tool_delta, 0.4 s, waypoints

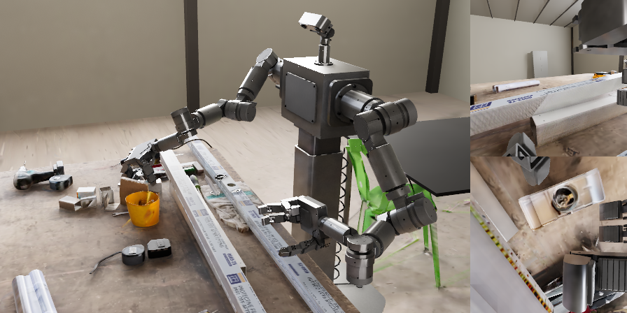R -350 808 1953, 25 97 1, 65 -16 -75, 81, tips -60 -48 147, -83 -141 146, -60 -161 143, -6 -90 64. L 115 731 1373, -88 36 -32, -44 -32 84, 129, tips -62 47 147, -95 192 126, -74 219 119, -11 105 32. Camera 861, 0 34 94, 100 0 0

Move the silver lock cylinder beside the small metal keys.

R498498508500500500502t500500500i500500500m500500500r500500500 L500500500500500500500i500500500
